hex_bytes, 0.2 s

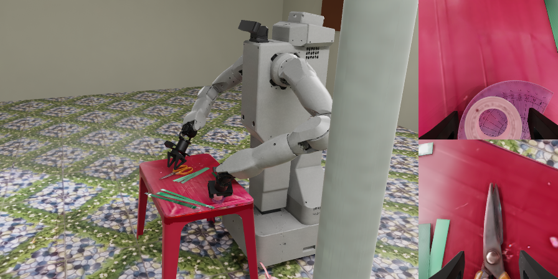R -192 821 1842, -42 77 -48, -71 4 70, 45. L 40 853 1584, -12 82 56, 98 2 19, 57. Camera 870, 0 34 94, 100 0 0

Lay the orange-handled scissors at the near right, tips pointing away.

8018157F78008008008188008008008008008005D5
